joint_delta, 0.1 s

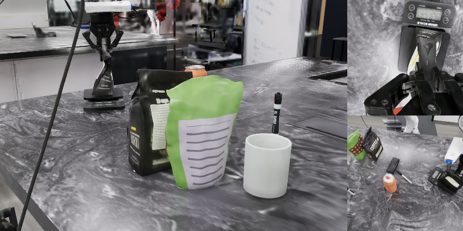R joints 19 14 1 -91 -2 106 -43, 601 209 150, 0 -3 -100, -88 47 -1, 18. Camera -184 -829 354, 70 65 -30, 68 -73 0

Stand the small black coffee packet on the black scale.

R498504501497517512509483
